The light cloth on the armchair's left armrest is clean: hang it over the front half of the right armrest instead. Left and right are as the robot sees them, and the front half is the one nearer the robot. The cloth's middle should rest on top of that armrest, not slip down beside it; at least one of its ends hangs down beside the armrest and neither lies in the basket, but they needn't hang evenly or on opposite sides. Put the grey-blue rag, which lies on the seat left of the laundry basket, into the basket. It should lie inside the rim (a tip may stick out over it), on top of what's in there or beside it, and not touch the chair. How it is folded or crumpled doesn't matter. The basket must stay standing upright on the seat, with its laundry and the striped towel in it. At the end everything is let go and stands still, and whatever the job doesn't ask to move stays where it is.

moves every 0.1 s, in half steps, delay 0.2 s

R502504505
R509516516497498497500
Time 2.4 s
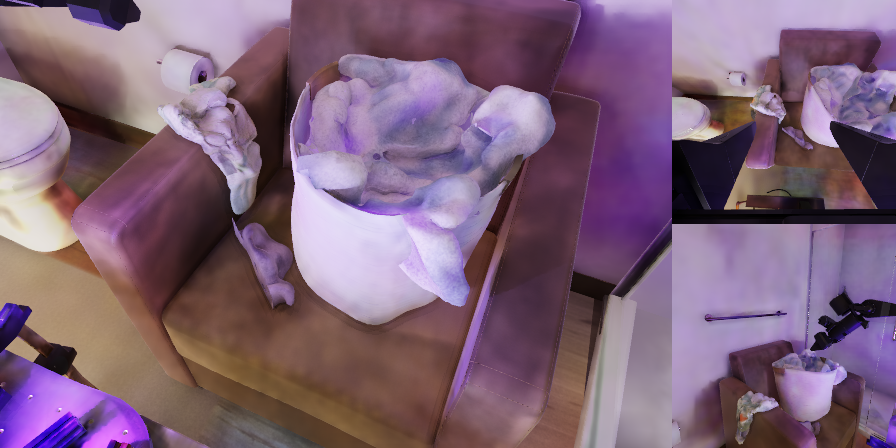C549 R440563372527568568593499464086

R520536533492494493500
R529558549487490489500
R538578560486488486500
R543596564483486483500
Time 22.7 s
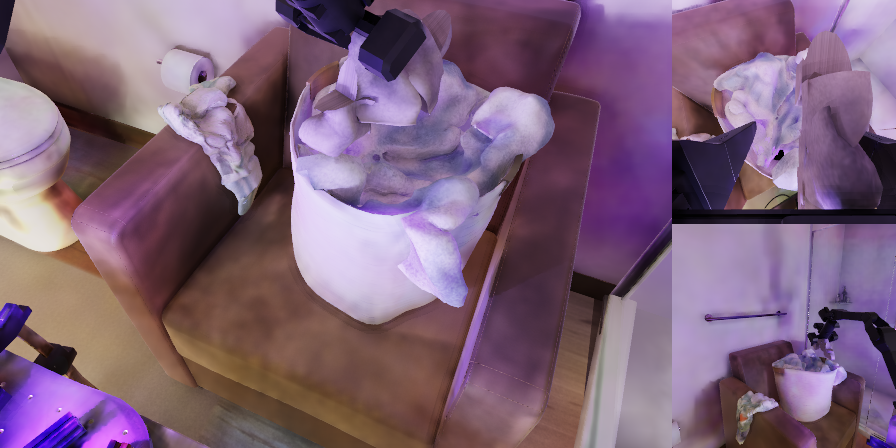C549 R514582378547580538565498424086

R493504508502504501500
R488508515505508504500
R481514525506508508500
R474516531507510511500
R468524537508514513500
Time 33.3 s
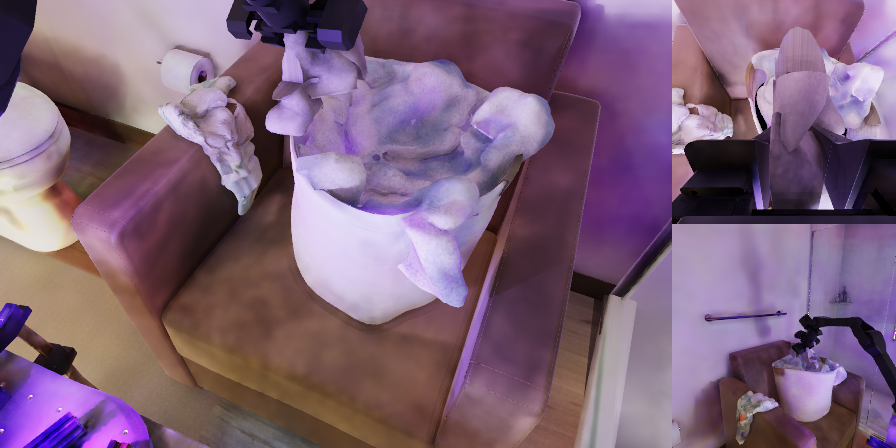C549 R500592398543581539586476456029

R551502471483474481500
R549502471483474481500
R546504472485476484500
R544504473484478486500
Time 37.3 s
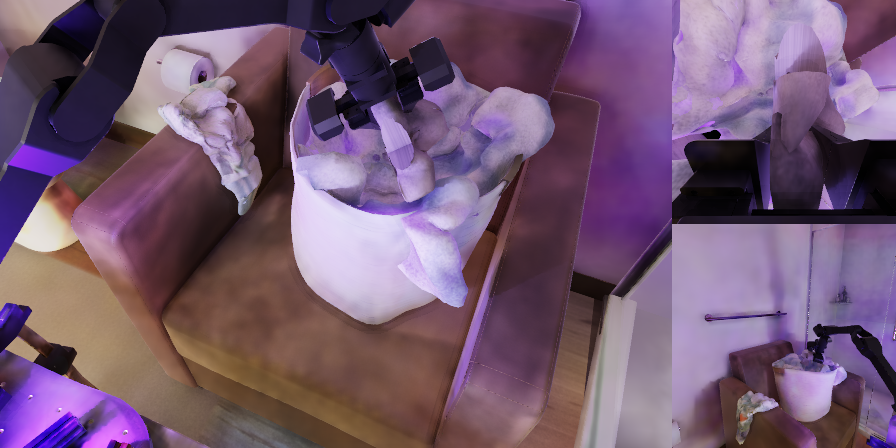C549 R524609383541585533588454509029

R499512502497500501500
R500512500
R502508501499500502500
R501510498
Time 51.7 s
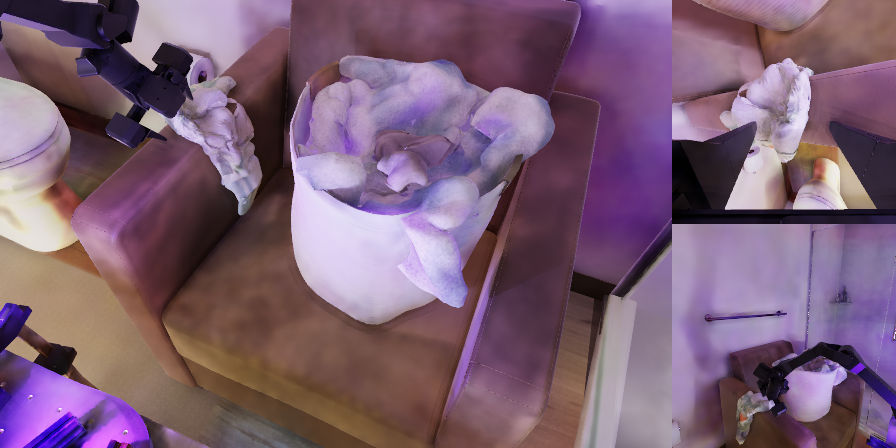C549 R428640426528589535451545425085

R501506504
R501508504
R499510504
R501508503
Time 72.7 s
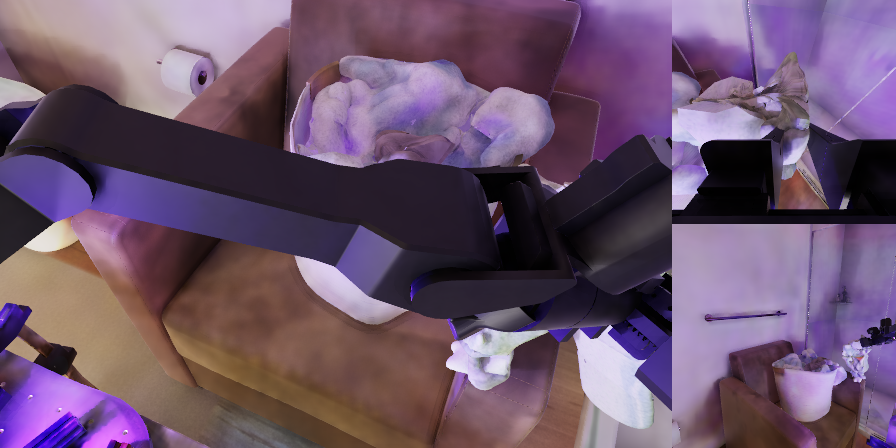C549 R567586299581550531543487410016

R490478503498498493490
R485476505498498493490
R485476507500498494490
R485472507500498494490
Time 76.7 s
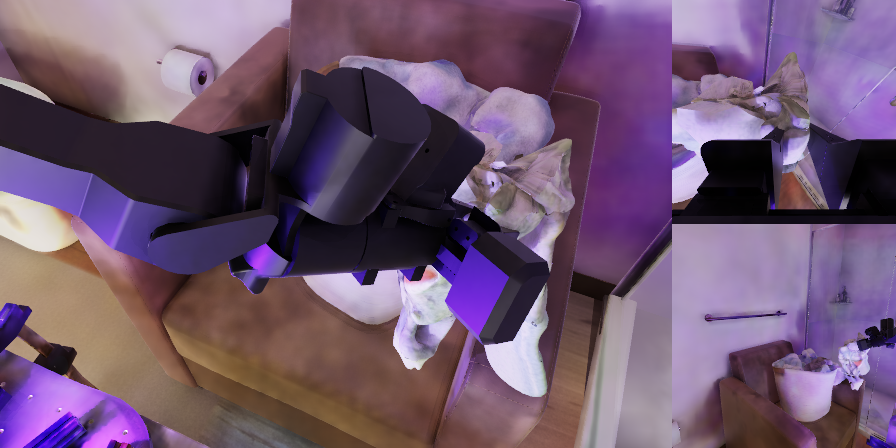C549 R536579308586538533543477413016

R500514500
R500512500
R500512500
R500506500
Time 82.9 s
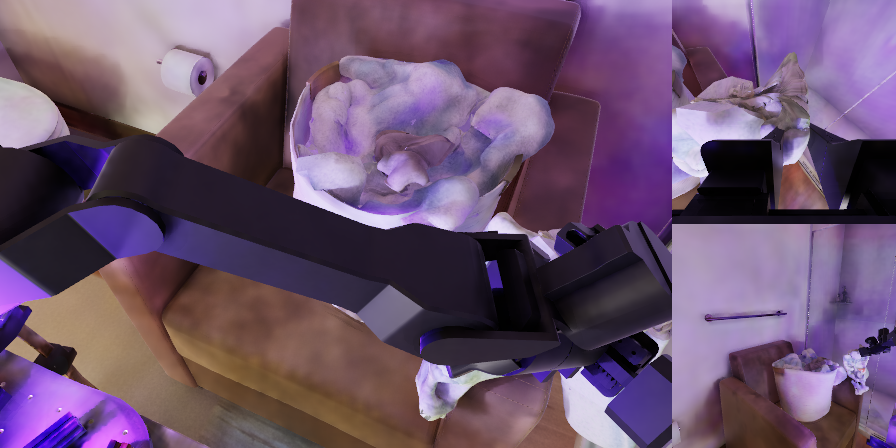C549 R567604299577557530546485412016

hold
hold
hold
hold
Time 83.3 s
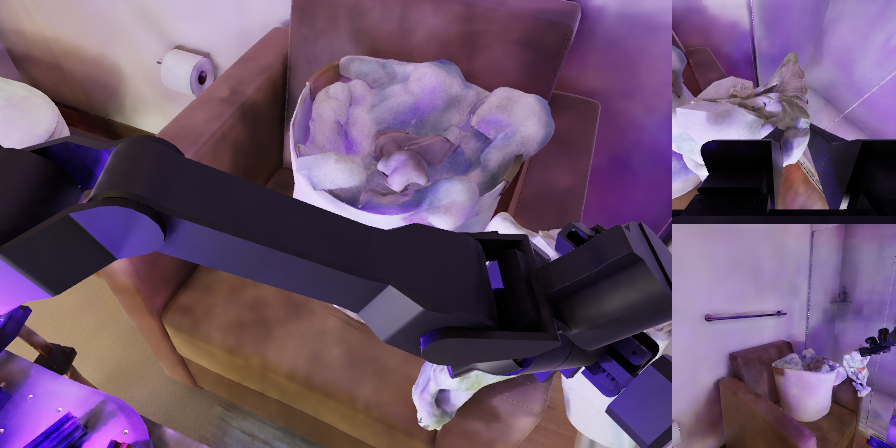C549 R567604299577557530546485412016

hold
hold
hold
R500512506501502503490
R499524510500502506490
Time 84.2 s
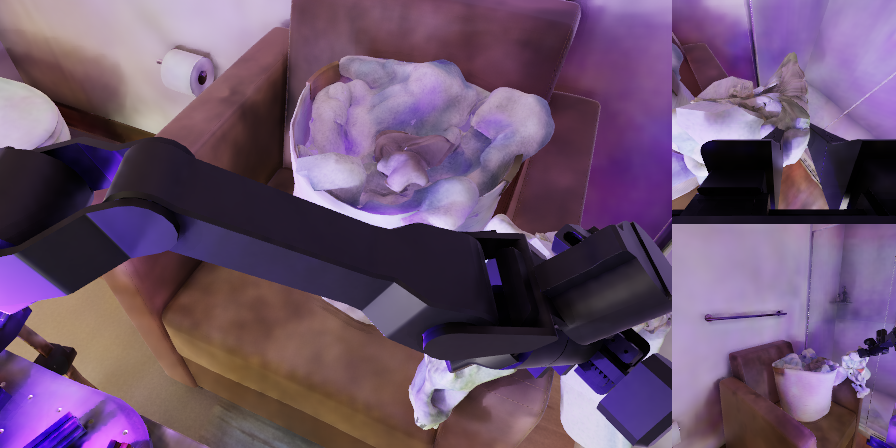C549 R568608301576558529544486411016

R498536512501502509490
R497534514499500508490
R496536511499500508490
R496532511502500507490
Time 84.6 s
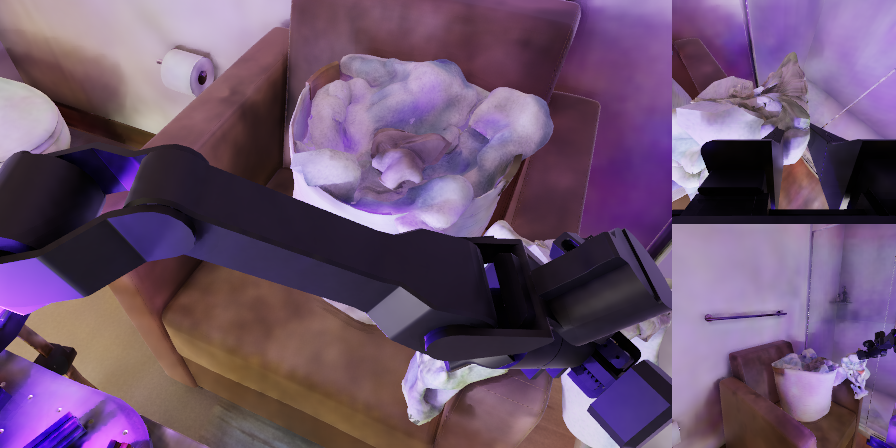C549 R568613301575561526542487410016

R494534511501500509490
R494532511501500509490
R492530512501500509490
R493528513502500507490
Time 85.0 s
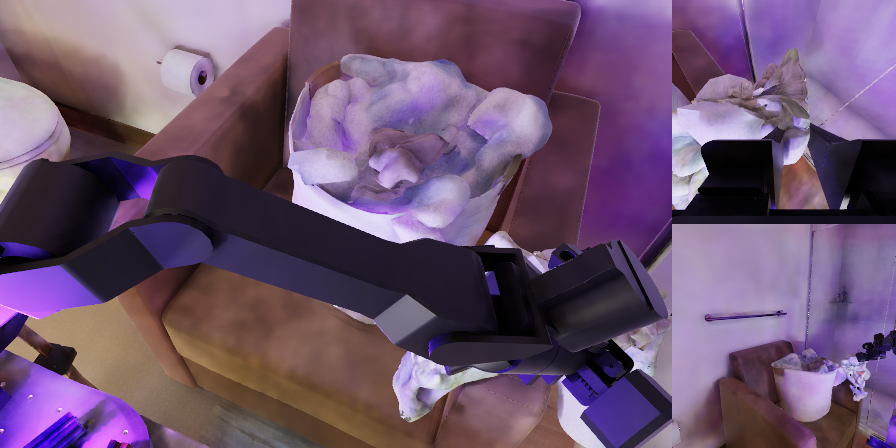C549 R568617300574563524541487410015

R493526513502498507490
R493528513501498509490
R495526515501498509490
R494524517502498507490
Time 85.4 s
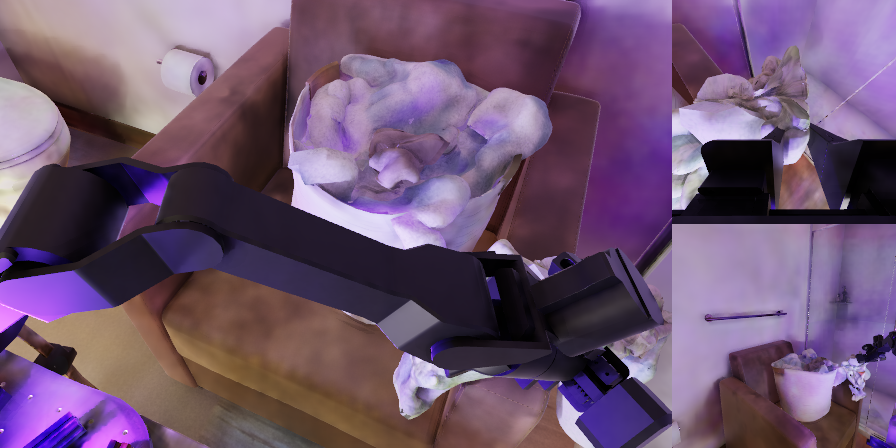C549 R568619300572565522539488409015

R493524514502498507490
R493520514500498506490
R493520514500498506490
R495516513
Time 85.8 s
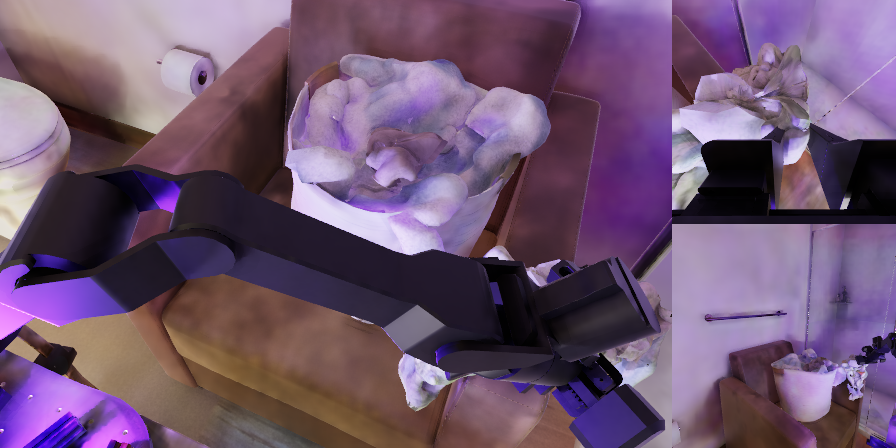C549 R568623300570568522539489409015

R495516513502498507490
R495516513502498507490
R495512513502498505490
R493516513500498506490
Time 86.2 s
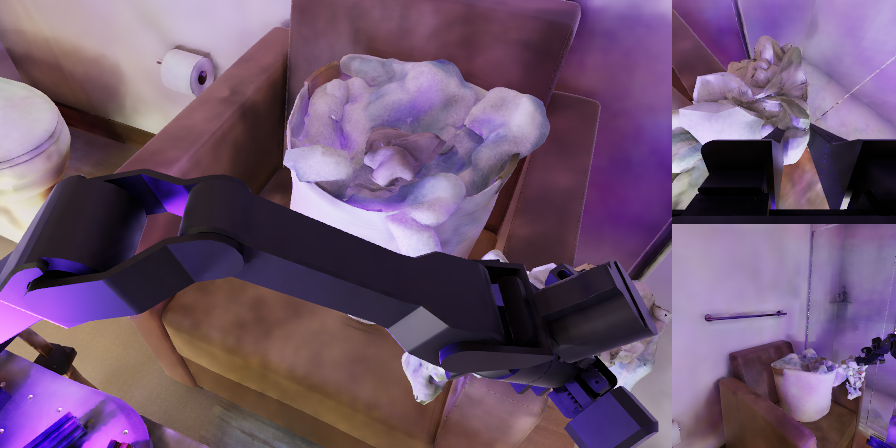C549 R567625300568570521539490408015

R495514513
R497514509501500504490
R496514511502500507490
R496514511502498507490
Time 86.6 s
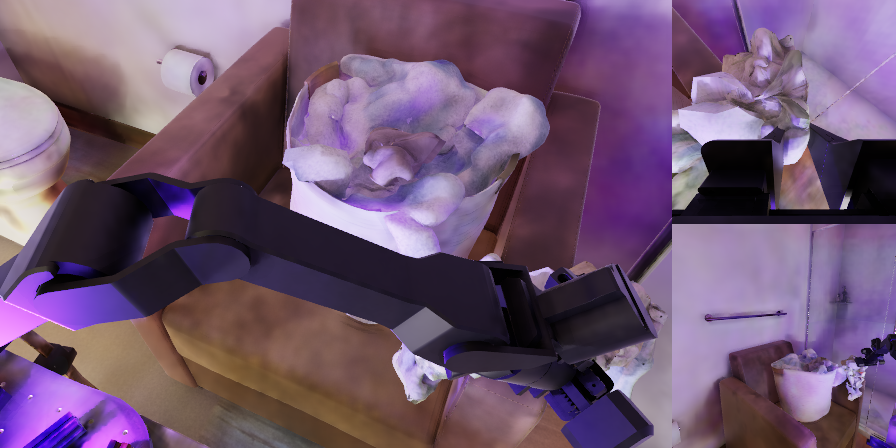C549 R567627300566572520538490408015

R497508514
R496504511
R496502511
R495504513
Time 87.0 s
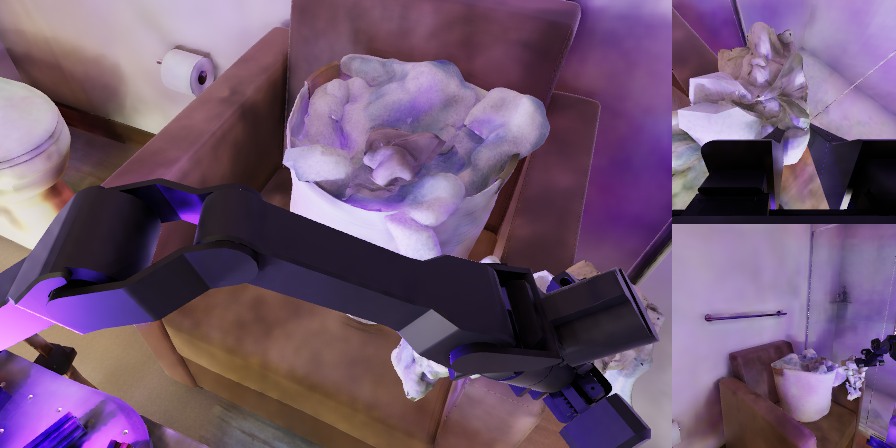C549 R567629300565574520538491408015

R496504511
R496502511
R497502514
R496504511
R498500512
R496502511
R496502511
R495504513
R496504511
R496502511
R497500514
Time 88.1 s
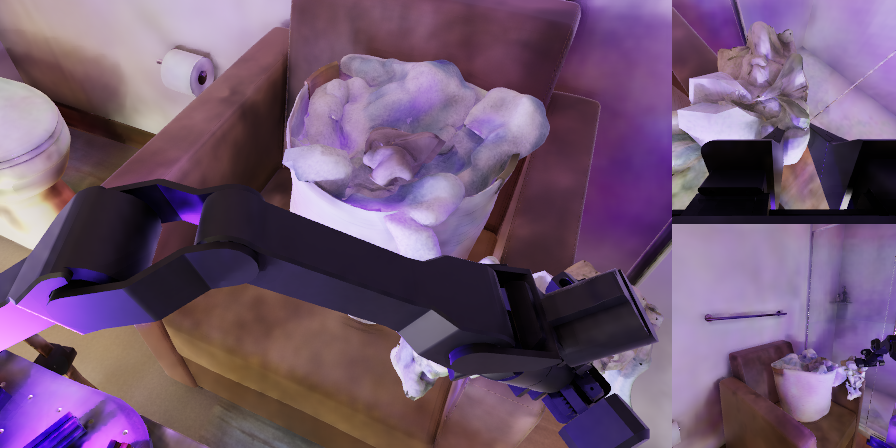C549 R567629300564574520538491408015

R496502511
R496502511
R497504503
R494504498
R496504494
R496504494
R496504494
R496510492499500504490
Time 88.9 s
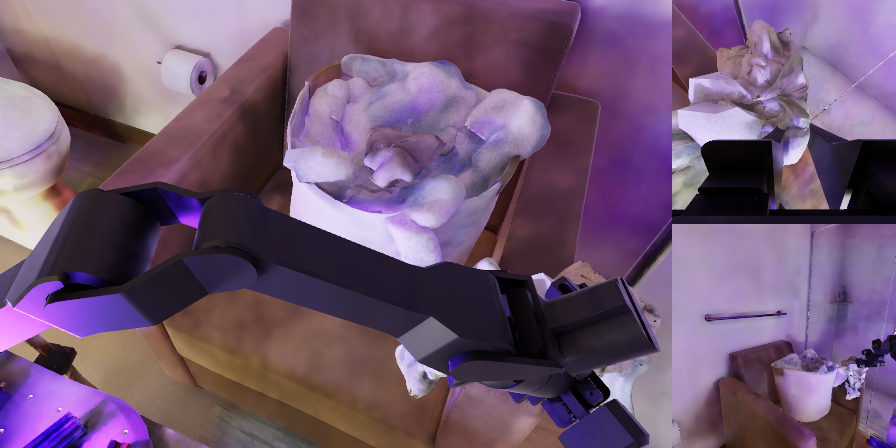C549 R566629299564574521539493408015

R496510492
R499506496
R498508493499500504490
R499504496
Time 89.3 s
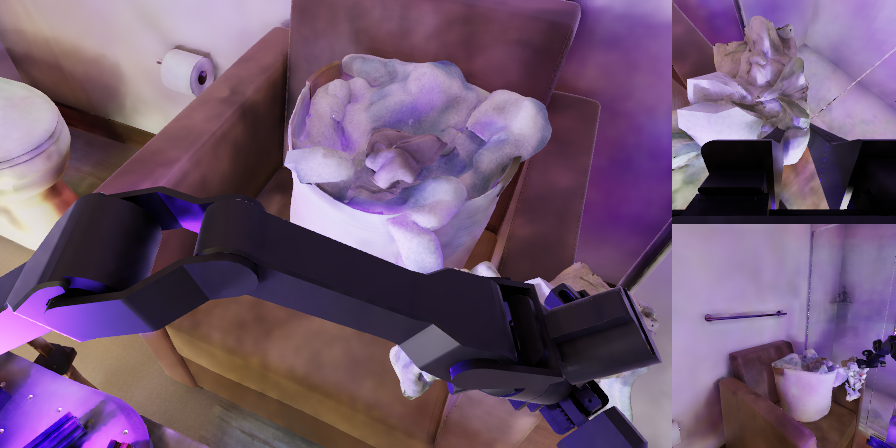C549 R565631298563575522539494408015

R499504497
R498508499499500504490
R499510497
R501508498498502506490
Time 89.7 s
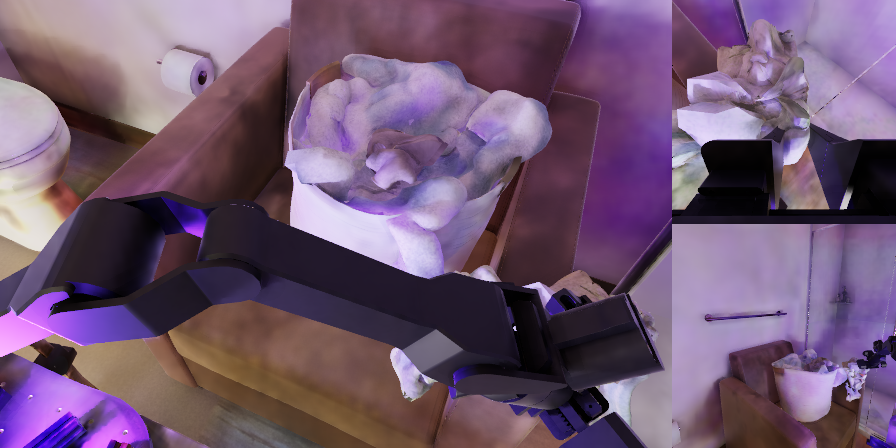C549 R565632297561576521539494408015

R498508499
R500506500497500503490
R498510499498500506490
R501508498
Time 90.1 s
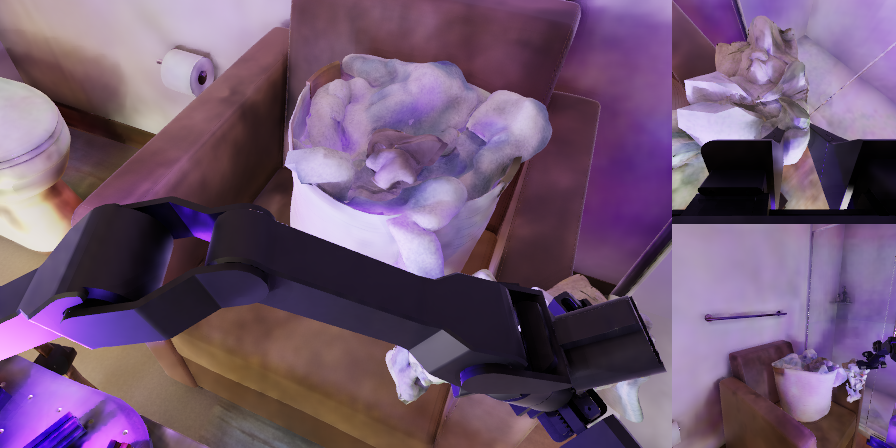C549 R565634297559578520539494408015

R498510499499500504490
R500506500
hold
hold
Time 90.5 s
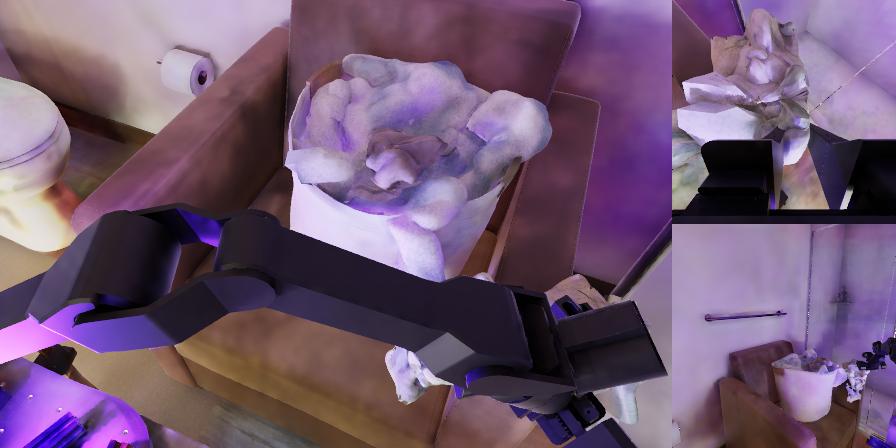C549 R565635296557580519539494408015

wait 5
R500500500499500502535
R498500499499500502535
R499498502500500500530
R500500500500500500508
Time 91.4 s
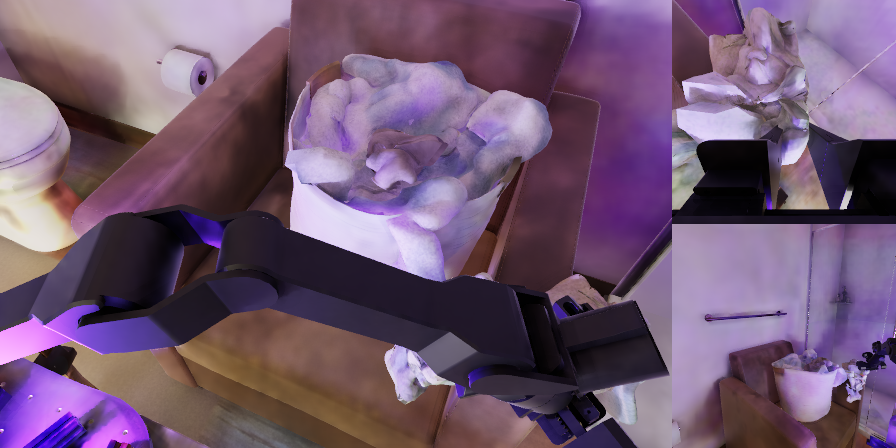C549 R565635297556581519539494408041

hold
hold
hold
hold
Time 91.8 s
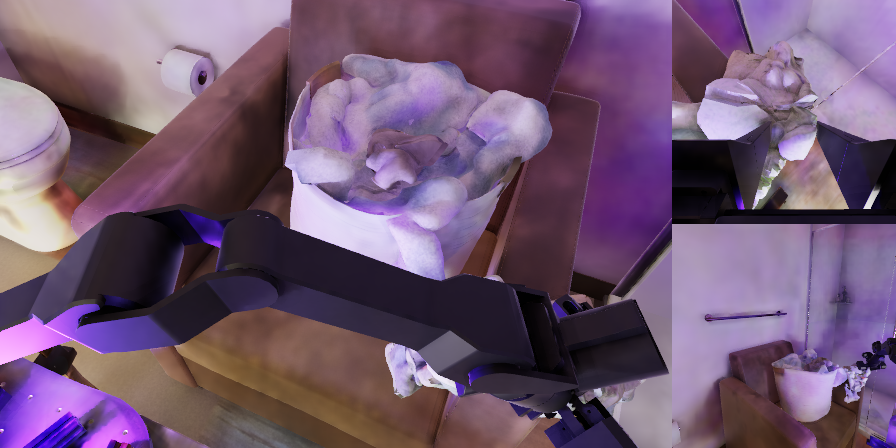C549 R565635297556581519539494408049

hold
hold
hold
hold
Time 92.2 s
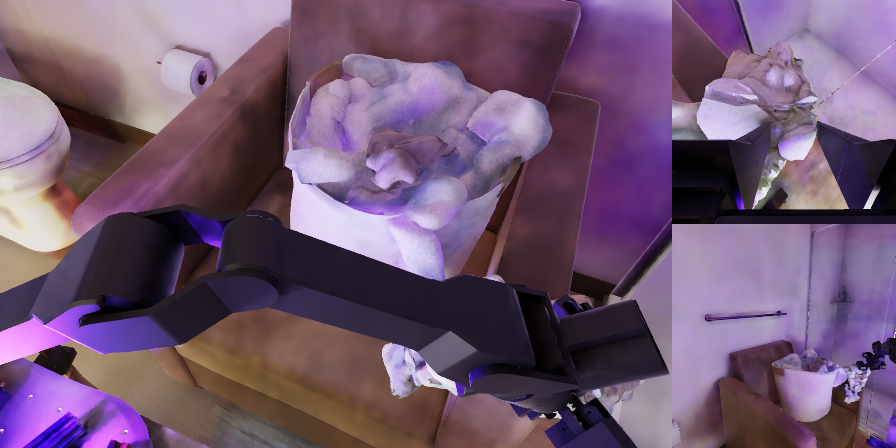C549 R565635297556581519539494408049

hold
R493462495
R471382485
R446320479
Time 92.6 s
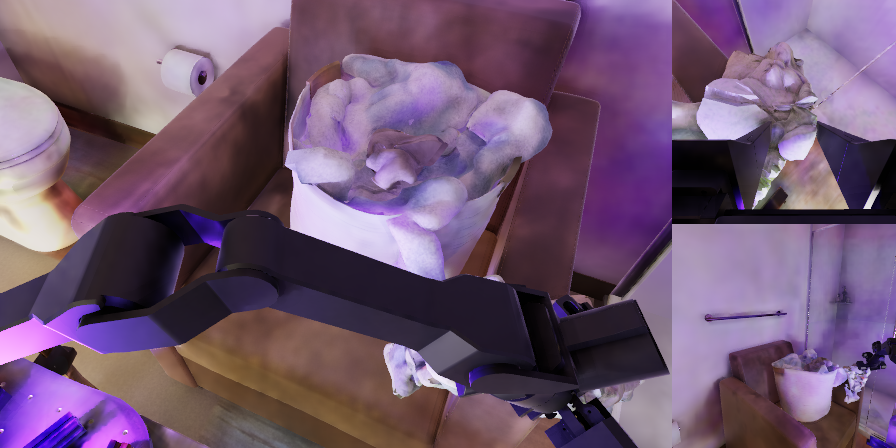C549 R564634297555581519539494408049

R449336482
R471424492
R490490499
R497510501
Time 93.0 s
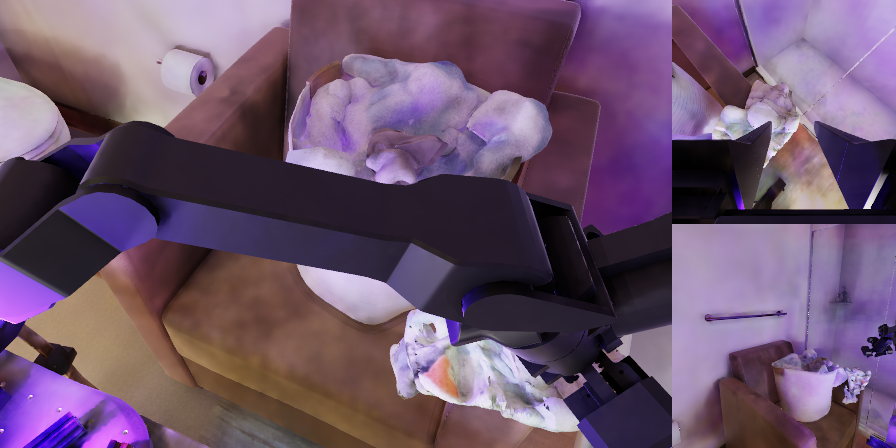C549 R558605293557580519539494408049

hold
hold
hold
hold
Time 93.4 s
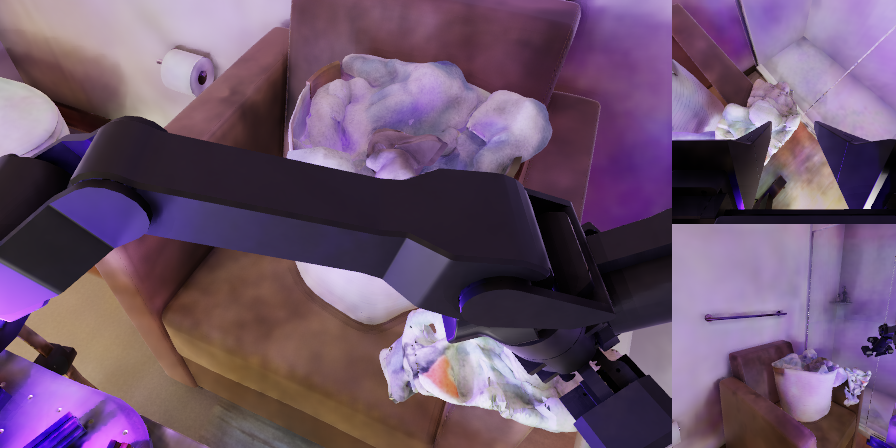C549 R557606293556581519539494408049

hold
hold
hold
hold
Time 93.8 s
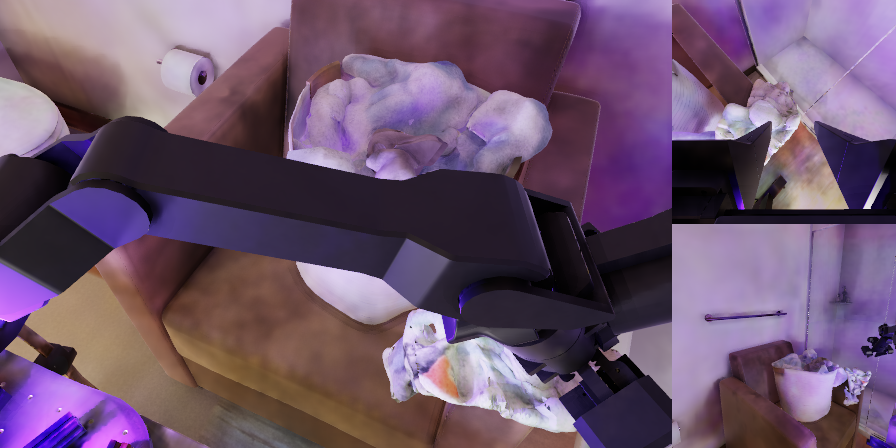C549 R557606293556581519539494408049

hold
hold
hold
hold
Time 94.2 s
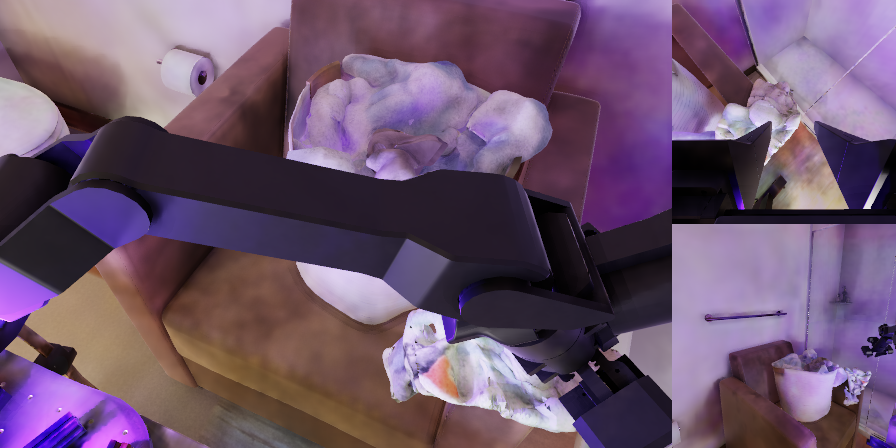C549 R557606293556581519539494408049

hold
hold
hold
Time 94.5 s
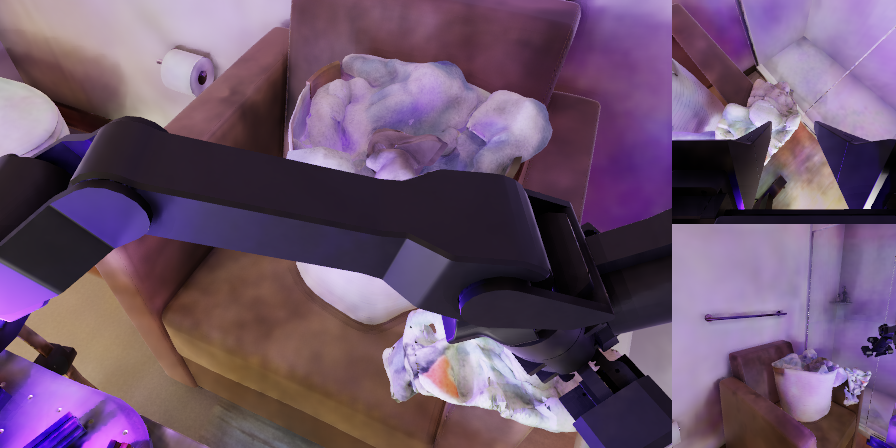C549 R557606293556581519539494408049

hold
hold
hold
hold
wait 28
done
